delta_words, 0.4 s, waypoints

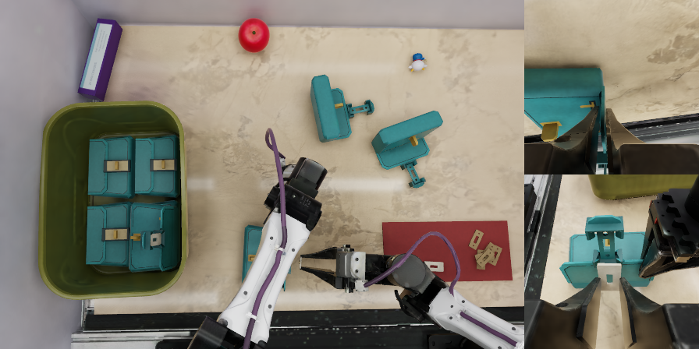R 122 766 -95, -98 18 6, 6 4 100, 22. L 86 808 -40, 9 99 -10, 99 -9 -5, 3. Camera 870, 4 99 12, 100 -4 0

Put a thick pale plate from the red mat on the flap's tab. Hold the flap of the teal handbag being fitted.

R left 7 up 20 away 2 tipaway 2 tipleft 3 close 22 L right 0 close 3
